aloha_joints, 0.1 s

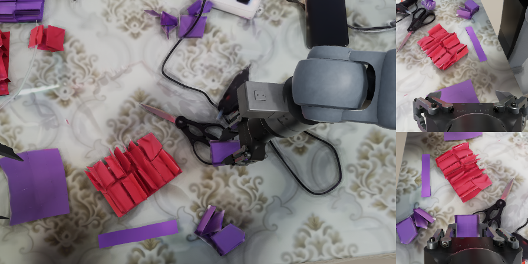R joints 42 40 -92 118 59 -35 -25, 351 -53 100, 1 42 -91, 100 -1 0, 38. L joints -71 -4 115 -104 -28 -3 75, 315 309 126, -11 -49 -86, -98 22 0, 99. Camera 107 19 925, 33 -4 -94, -11 -99 0
[-1.242, -0.063, 2.007, -1.823, -0.497, -0.054, 1.304, 0.96, 0.735, 0.692, -1.603, 2.063, 1.037, -0.614, -0.437, 0.37]

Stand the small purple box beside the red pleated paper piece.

[-1.242, -0.063, 2.007, -1.823, -0.497, -0.054, 1.304, 0.97, 0.727, 0.740, -1.639, 2.088, 1.102, -0.609, -0.324, 0.35]
